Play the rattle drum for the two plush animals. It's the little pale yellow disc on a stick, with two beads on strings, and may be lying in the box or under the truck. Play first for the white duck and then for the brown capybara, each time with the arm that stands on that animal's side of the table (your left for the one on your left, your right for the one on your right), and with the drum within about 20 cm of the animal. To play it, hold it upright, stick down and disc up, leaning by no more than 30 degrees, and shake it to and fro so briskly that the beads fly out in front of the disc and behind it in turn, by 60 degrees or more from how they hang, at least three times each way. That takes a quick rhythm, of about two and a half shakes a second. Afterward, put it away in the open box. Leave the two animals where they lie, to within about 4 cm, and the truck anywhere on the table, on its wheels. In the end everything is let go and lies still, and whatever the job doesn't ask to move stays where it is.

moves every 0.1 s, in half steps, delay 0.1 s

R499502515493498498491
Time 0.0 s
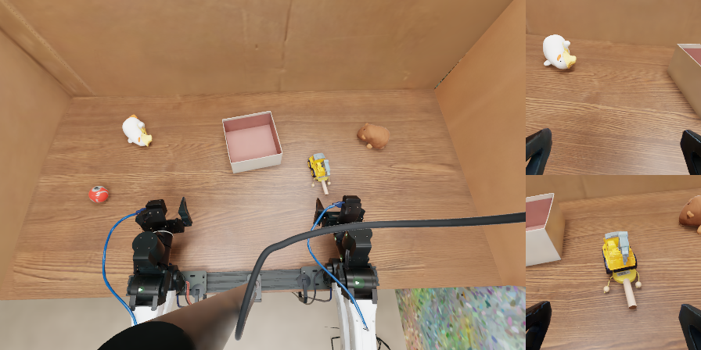C568 R552688306495543590600506502093 L427688306491530595599495511093

R498502530488496496491
R497502552478494493495
R498490565478494491500
R497478575480492490500
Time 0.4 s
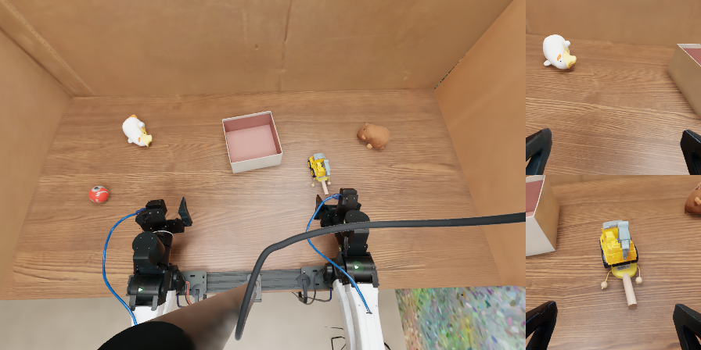C568 R552692311495553584600504503084 L427688306491530595599495511093

R499478579480492490500
R497478582479490488500
R497478586479488488500
R498476588478486491500
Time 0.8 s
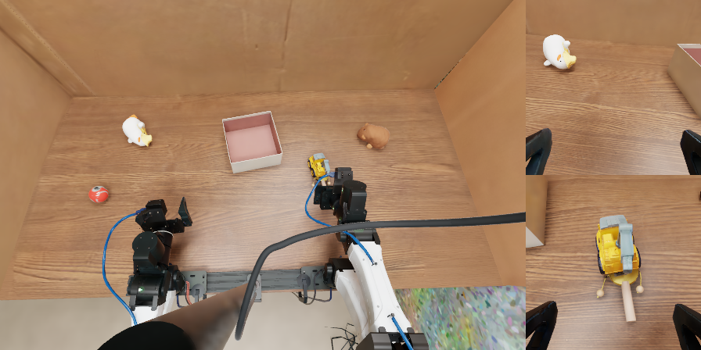C568 R552694324495571570600501506084 L427688306491530595599495511093

R497480586476484492500
R492480586474484492500
R495482587475484494500
R495480563488488496500
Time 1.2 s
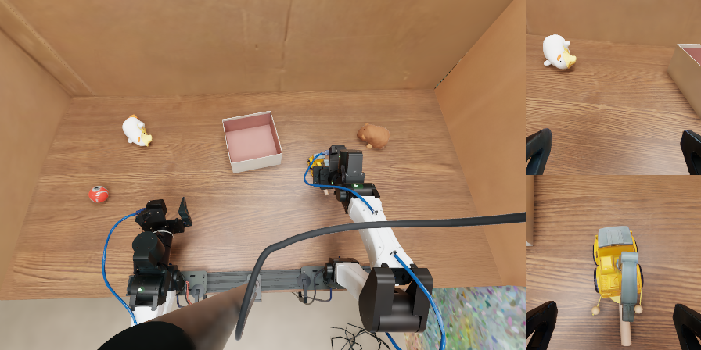C568 R552695335494583555599499512084 L427688306491530595599495511093

R494482560493490498500
R495484553489490498500
R494488560487490498500
R493486545494492500500
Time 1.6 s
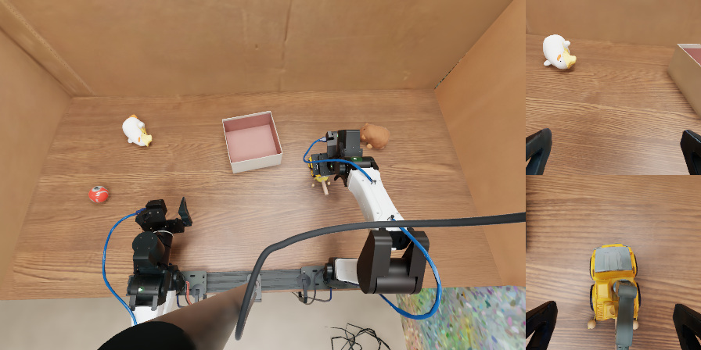C568 R552695344494590543599498517084 L427688306491530595599495511093

R495488538498494501500
R495490534498494501500
R493494534496494501500
R494496532
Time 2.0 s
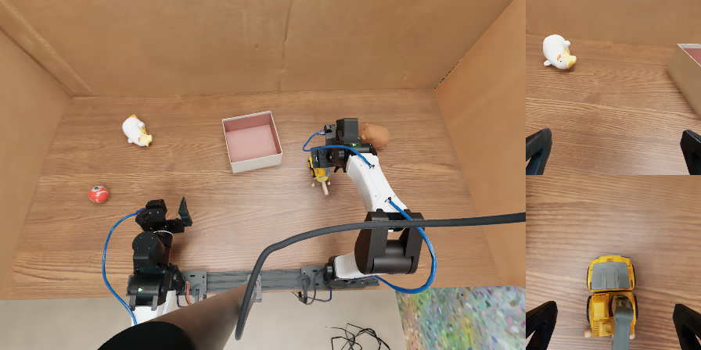C568 R552696348494591540598498518084 L427688306491530595599495511093

R494494530499496503500
R494494530499496503500
R494494530498496501500
R494492525
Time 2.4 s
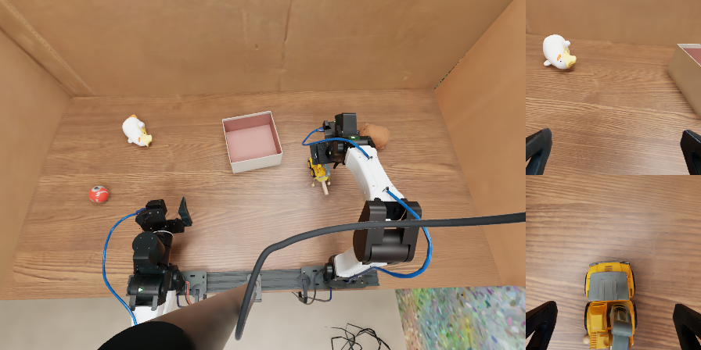C568 R552697351494593536598499519084 L427688306491530595599495511093

R495490521
R495488517
R497490514
R496490512
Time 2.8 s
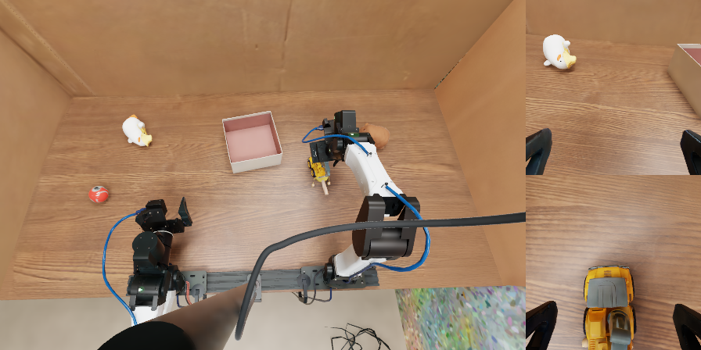C568 R552697352494593536598499519084 L427688306491530595599495511093

R496490512
R497492510
R496496508
R497498503
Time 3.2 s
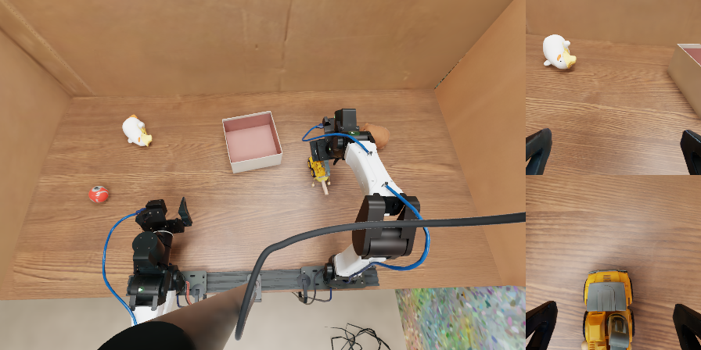C568 R552696353494593537598499520084 L427688306491530595599495511093

hold
hold
hold
hold
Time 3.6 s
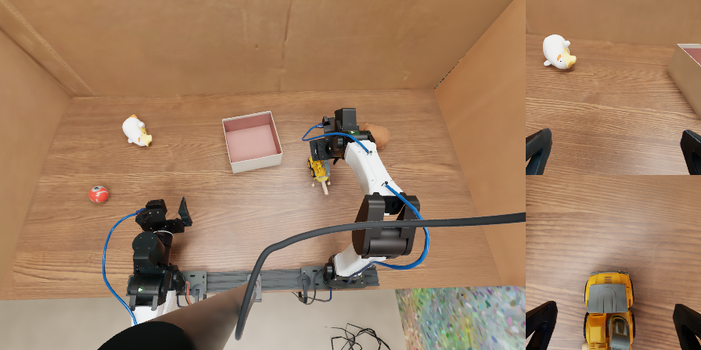C568 R552696353493593537598499520084 L427688306491530595599495511093

R499514496498500501491
R497530492498500501491
R495548491498498501495
R495562487
R493568481492498501500
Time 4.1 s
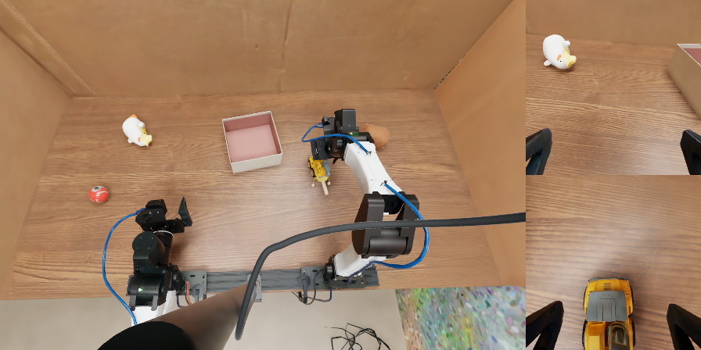C568 R551699355493592539598499521075 L427688306491530595599495511093

R493550481494500500500
R494542483
R495538485
R496540484
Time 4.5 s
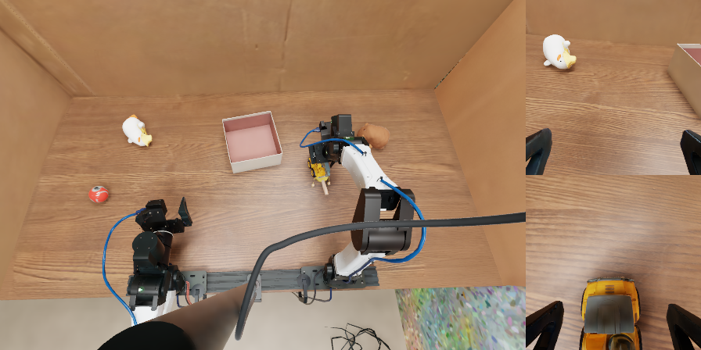C568 R551703355492592539598499521075 L427688306491530595599495511093

R498542482494500500500
R498536482494500500500
R496534484
R494534489
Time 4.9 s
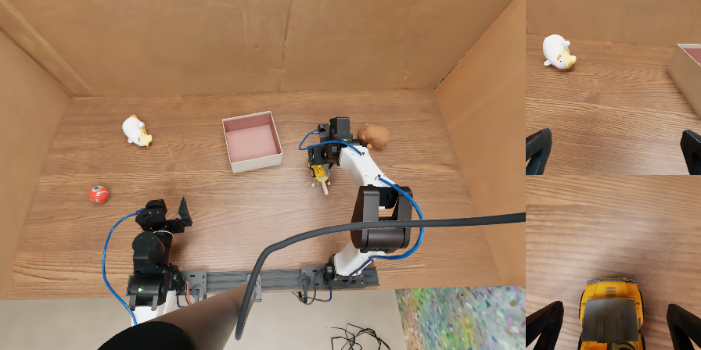C568 R550706354492592538598499522075 L427688306491530595599495511093

R494534489
R495530487
R497524486
R499522485
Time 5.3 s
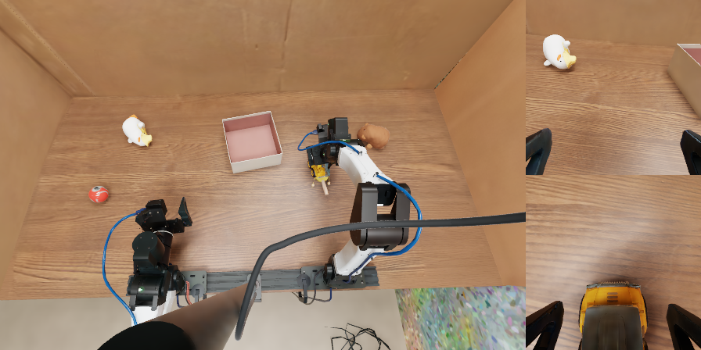C568 R550708355492592538598499522075 L427688306491530595599495511093

R499520485
R499520485
R499520485
R500518487
R499510492
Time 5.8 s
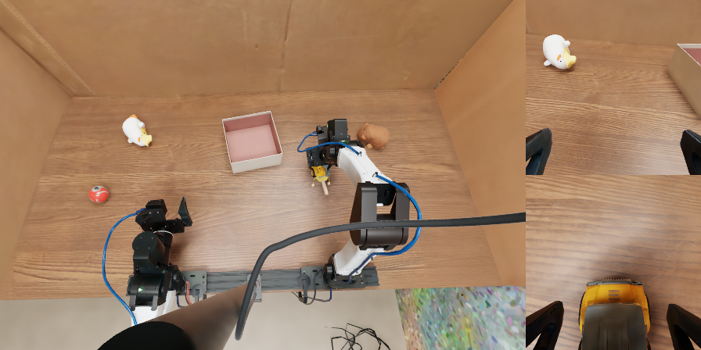C568 R550710354492593537597500522075 L427688306491530595599495511093

R501506496
hold
hold
hold
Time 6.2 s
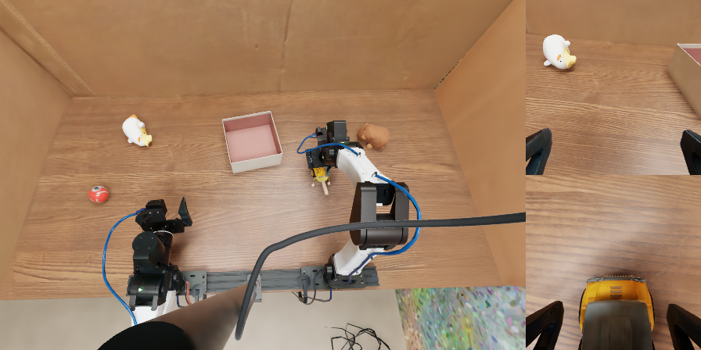C568 R549710353492593536598500522075 L427688306491530595599495511093

hold
R500500500500500500460
R500500500500500500460
R502500499500500500473
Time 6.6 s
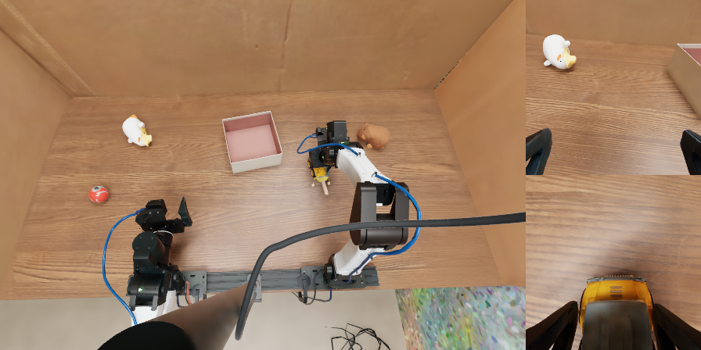C568 R550710353492593537598500522042 L427688306491530595599495511093

R501500497500500500485
R501500497500500500485
R501500497498500501485
R501480497
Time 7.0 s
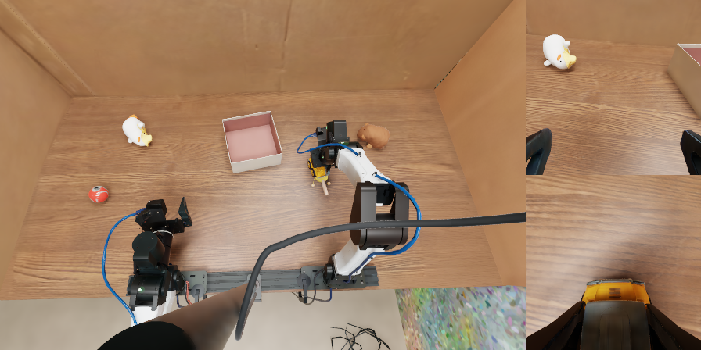C568 R550710353492593537598500522042 L427688306491530595599495511093

R501460497
R501436502
R500412513506500500490
R505414549515488499490
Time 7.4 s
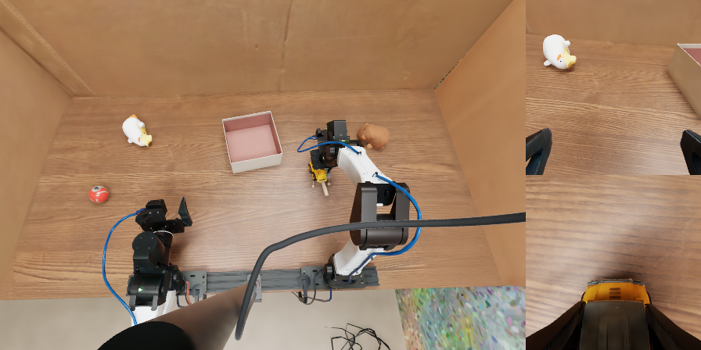C568 R550710349492596527598502522041 L427688306491530595599495511093

R510420581523474498490
R514454593521462499490
R520498584511454500490
R521518577504448501490
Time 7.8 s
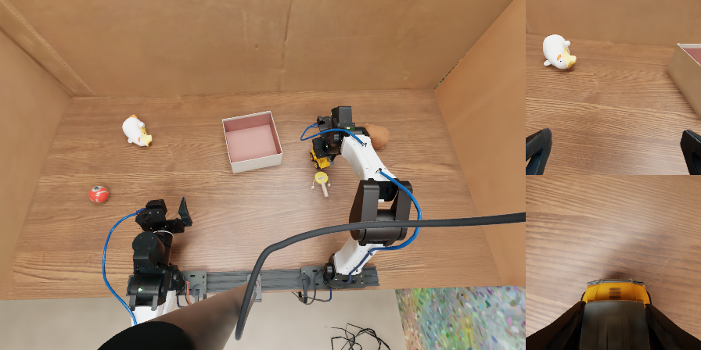C568 R551704361489594533594500533041 L427688306491530595599495511093

R518510581507444502490
R509486567511456502490
R507476566514460503490
R505474562512462504490
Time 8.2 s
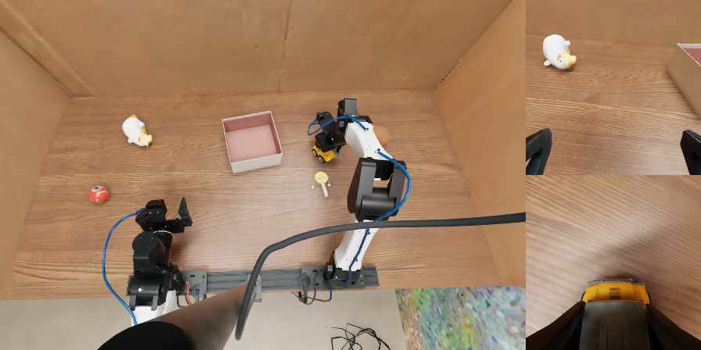C568 R554709369481594527586502552041 L427688306491530595599495511093

R509480567512464504490
R511482547511472502490
R507488538511476502490
R505488532510480503490
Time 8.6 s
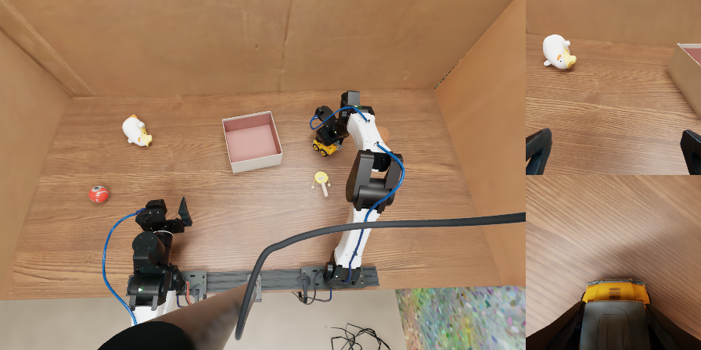C568 R555710375477594525578502562041 L427688306491530595599495511093

R505492532510484503490
R508496527507486502490
R509502524505488502490
R512506521504490501490
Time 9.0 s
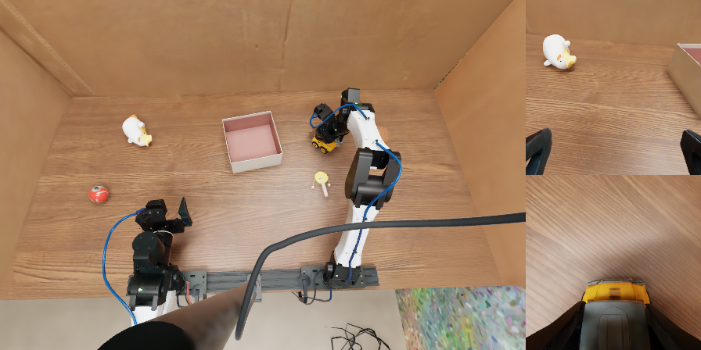C568 R554710378474593526574502567041 L427688306491530595599495511093

R513510519503492501490
R516512515502494499490
R517512511
R519512506
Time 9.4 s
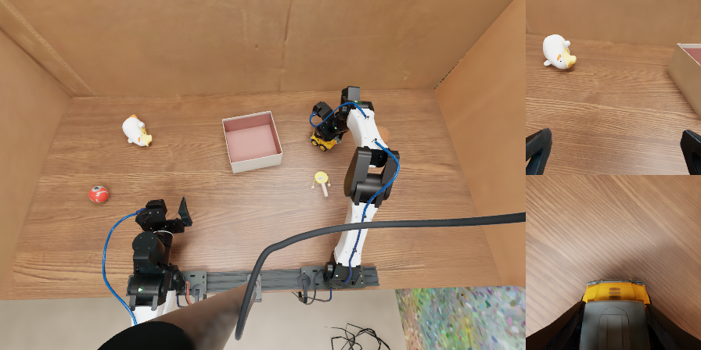C568 R554710380472592527571502570041 L427688306491530595599495511093

R519512506
R519512506
R521512505
R518512502
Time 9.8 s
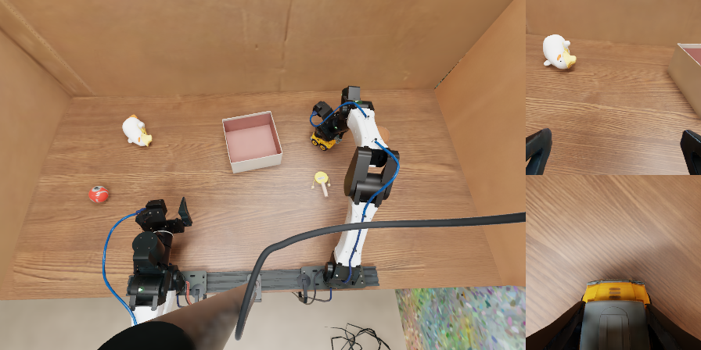C568 R554710381471592527571502570041 L427688306491530595599495511093

R513512500
R508512499
R508512499
R508512497
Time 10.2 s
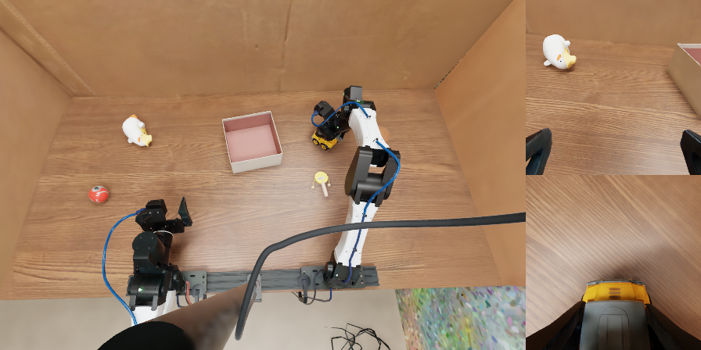C568 R555710381470591528571501571041 L427688306491530595599495511093

R508512497
R508512497
R508512497
R507512495
R507512495
R507512495
R507512495497500497528
R507512495497500497528
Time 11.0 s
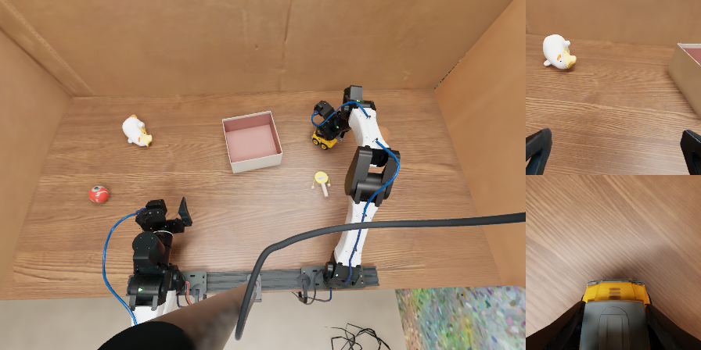C568 R555711382471592527571501571050 L427688306491530595599495511093

R505508496497500497518
R494490500
R491490499
R492490501
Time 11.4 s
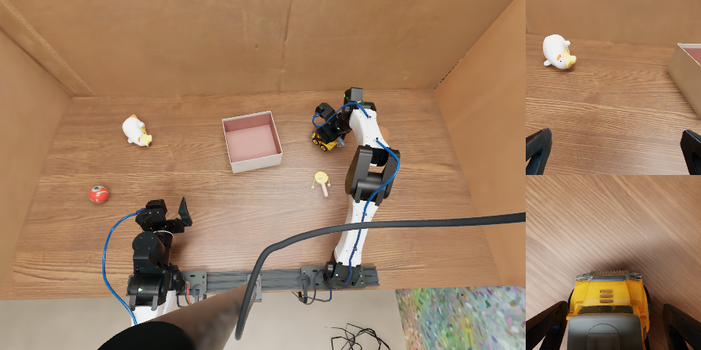C568 R557713381472592526571502570068 L427688306491530595599495511093

R496476499
R499462496
R504436499
R502406506510498503500
R498398507514500503471
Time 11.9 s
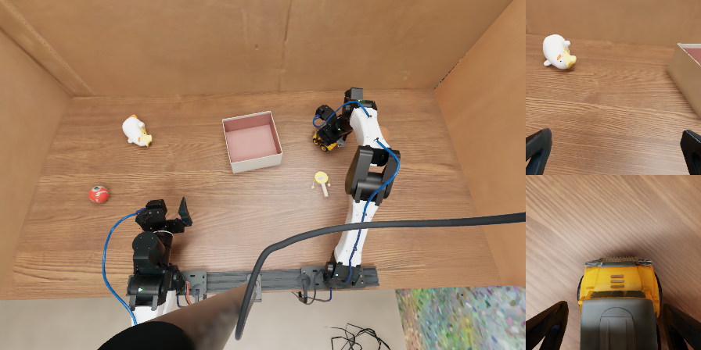C568 R558712377474595520571505570068 L427688306491530595599495511093

R497400503516502503471
R495408474513506502486
R491406452513508502500
R488414436513512502500
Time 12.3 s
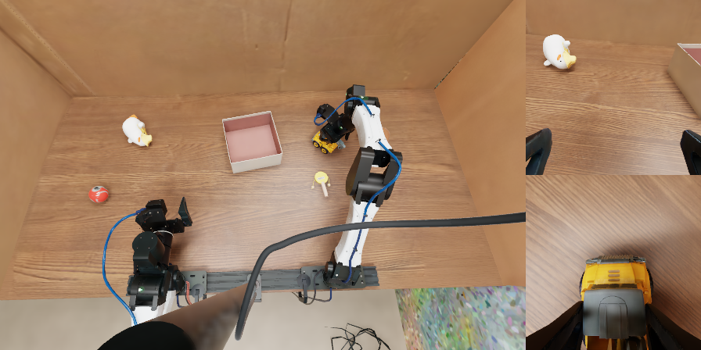C568 R558708373475595517571506570042 L427688306491530595599495511093

R487428434513516500500
R485450429506520500500
R486466426502522499500
R487472428501528497500
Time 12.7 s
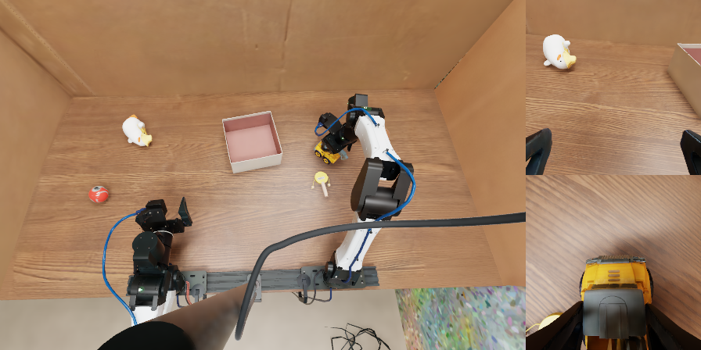C568 R558705358480597516576505565042 L427688306491530595599495511093

R486474431501530497500
R486474433498538494500
R491478433497544492500
R495480432497548492500
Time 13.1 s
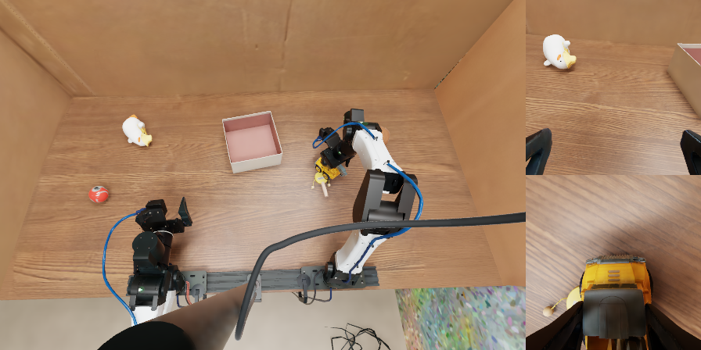C568 R557707345487599510585506553042 L427688306491530595599495511093

R498486429497550491500
R498478458502538495500
R496480465505532496500
R495484463505530496500
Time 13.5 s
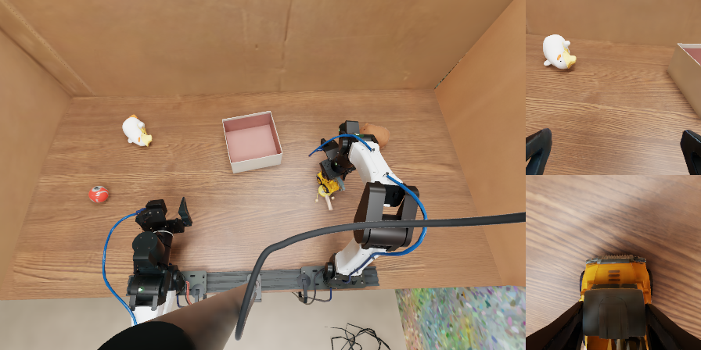C568 R558709335494600505593503536042 L427688306491530595599495511093

R493488456503528497500
R489490470504522499500
R489496476504518501500
R487500477503514503500
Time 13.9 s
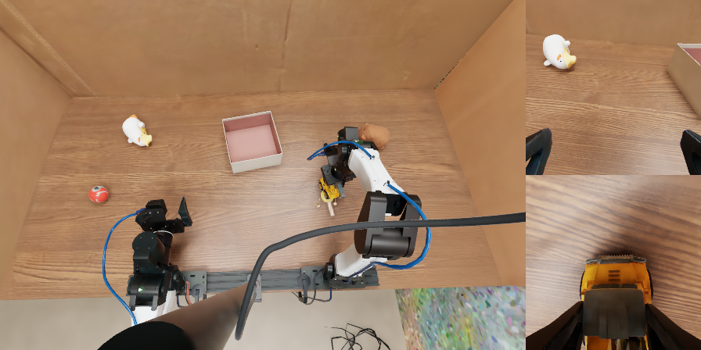C568 R559708329499600504596500527042 L427688306491530595599495511093

R487504475503512503500
R488508472501512504500
R487510471499510503500
R487514471497510503500
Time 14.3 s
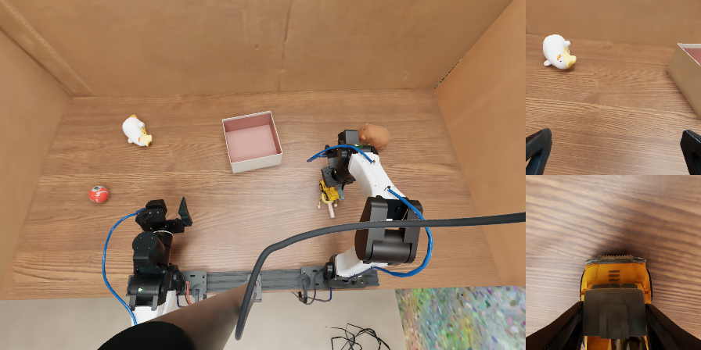C568 R559709328500600506597498523042 L427688306491530595599495511093

R485516469497510503500
R483514470498510505500
R482514473498508505500
R480514475496506506500
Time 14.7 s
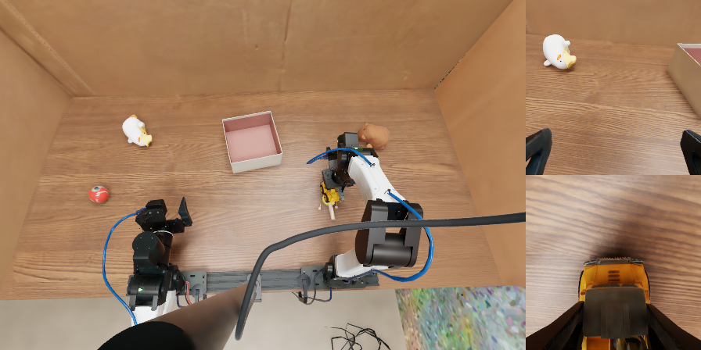C568 R560709326502600506598497520042 L427688306491530595599495511093

R482514479496504508500
R482514479496504508500
R482514479496502508500
R482514479496502508500
R482514479496502508500
R482514479496502508500
R491510486496502508485
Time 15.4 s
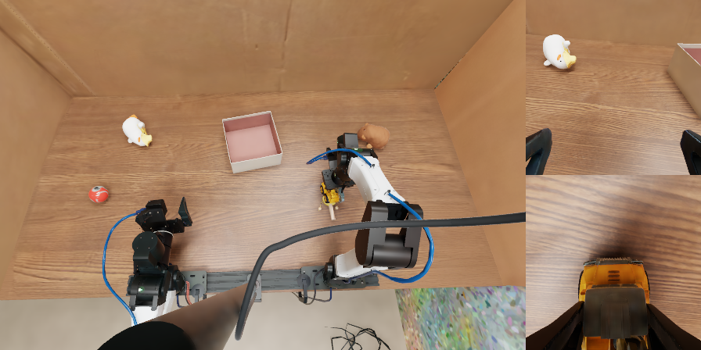C568 R560709326503600506598496519042 L427688306491530595599495511093

R501504496496502508485
R501488496496502508486
R496474499498502507490
R494452506503502508490
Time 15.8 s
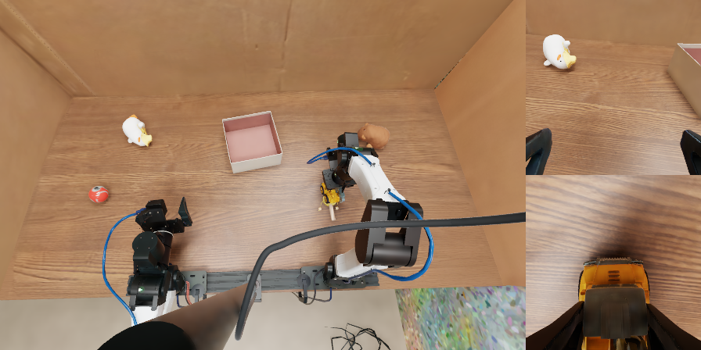C568 R560709324502600502598498519041 L427688306491530595599495511093

R493430522511502507490
R492424548517500507490
R492430560519500506490
R491448575517500507490
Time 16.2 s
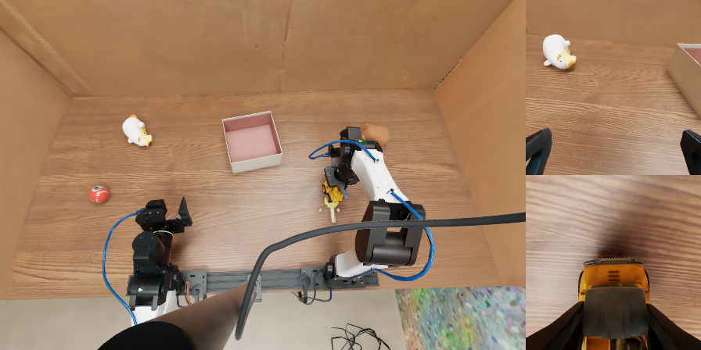C568 R561701327502600502598497519041 L427688306491530595599495511093

R489468581513500508490
R488480585513500508490
R487480588513500508490
R486478590513500508490
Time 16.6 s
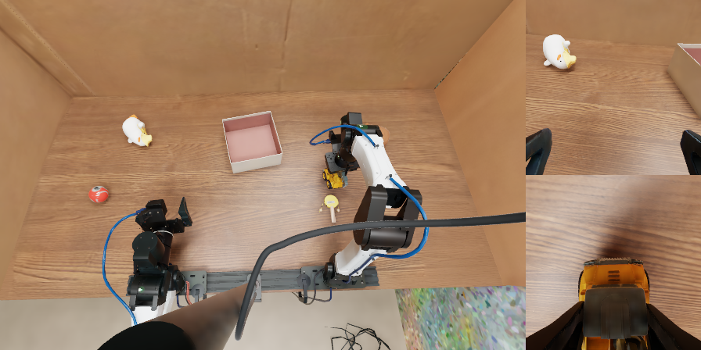C568 R561701339502600503598497519041 L427688306491530595599495511093

R484476593513500508490
R484478591513500508490
R480482588513500508490
R479492578513500508490
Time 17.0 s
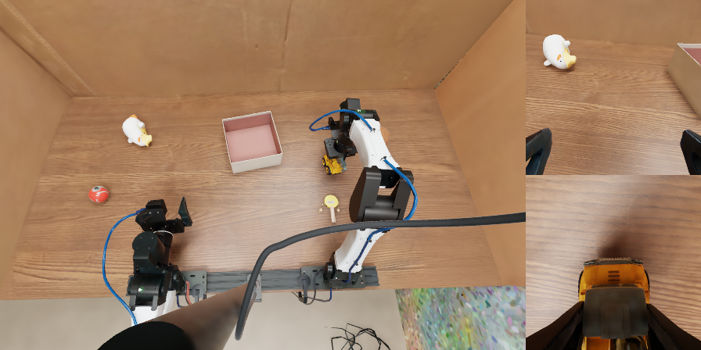C568 R562702353502600506598497520041 L427688306491530595599495511093

R479500567513500508490
R480496545512500509490
R481498541512500509490
R480496539516500509490
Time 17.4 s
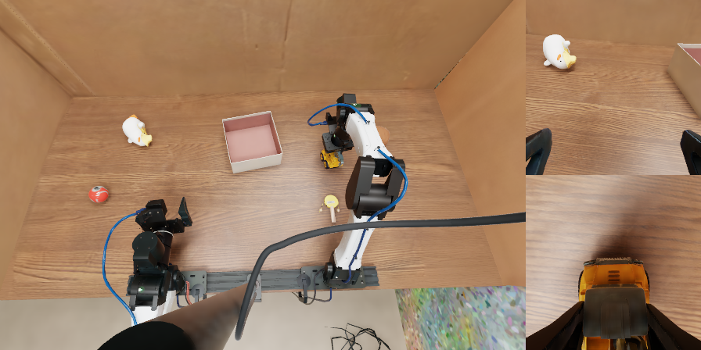C568 R562707358502600505598497520041 L427688306491530595599495511093

R480498539516500509490
R479498531512500510490
R478496523510500509490
R478498521510500509490
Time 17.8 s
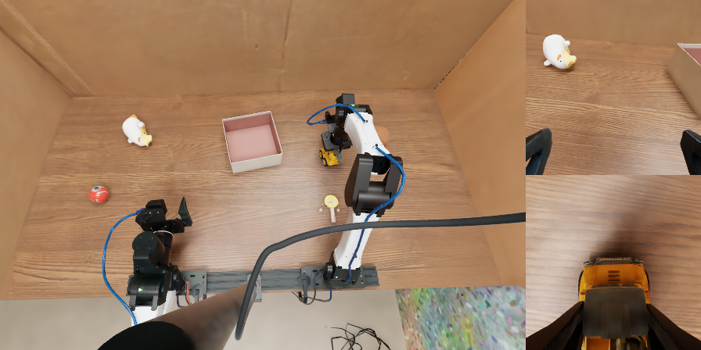C568 R562709362502600508598496520041 L427688306491530595599495511093

R480504520508500510490
R480510516507500508490
R481516513505500509490
R481518507503500508490
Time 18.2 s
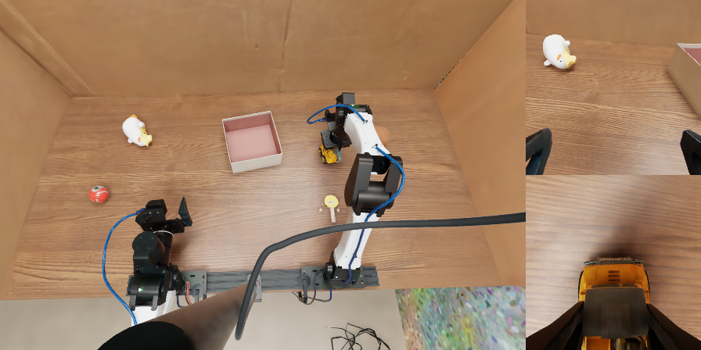C568 R562709365501599513598496520041 L427688306491530595599495511093

R482518498498500507490
R483518495498500507490
R483518495496500508490
R483518493496500508490
